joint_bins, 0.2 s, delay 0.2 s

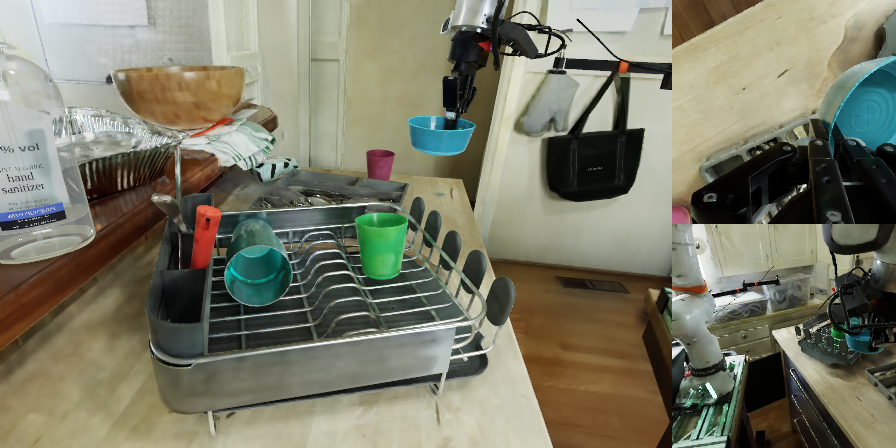R joints -5 6 -24 -115 19 115 -25, 515 -211 221, 5 25 -97, 21 94 26, 3. Camera 404 602 394, 35 -83 -44, -92 -40 3

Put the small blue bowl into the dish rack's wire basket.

138 123 140 121 127 136 149 1
